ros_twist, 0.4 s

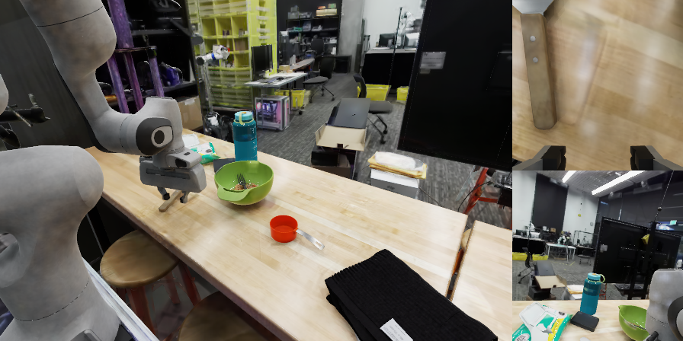R 344 127 64, -10 -3 -99, 31 -95 0, 47. Camera -32 -474 488, 70 55 -46, 60 -80 -4

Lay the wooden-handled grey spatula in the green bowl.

twist: {linear: {x: 0.045, y: 0.068, z: -0.007}, angular: {x: 0.01, y: 0.00, z: 0.03}}
gripper: {position: 0.048}
